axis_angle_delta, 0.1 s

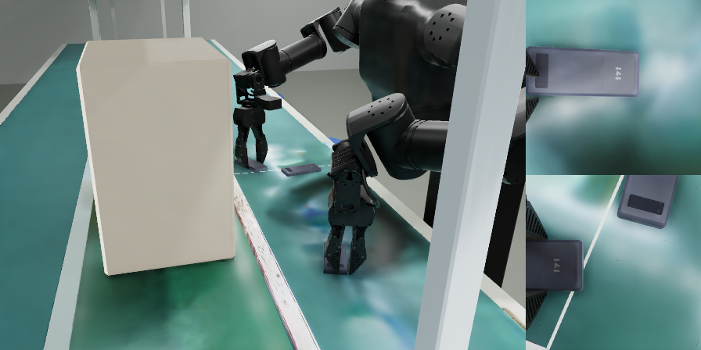R 255 -390 13, -4 9 -99, 92 39 0, 47. L 206 223 25, -6 -17 -98, -94 34 -1, 19. Camera 562 998 566, -22 -90 -38, -97 24 0

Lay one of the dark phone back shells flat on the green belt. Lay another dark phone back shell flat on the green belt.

right rotation: -0.02 -0.37 -0.93 0.1; gripper: 0.2
left position: 0.1 -0.5 1.4; rotation: 0.88 -0.13 0.46 0.1; gripper: 6.2
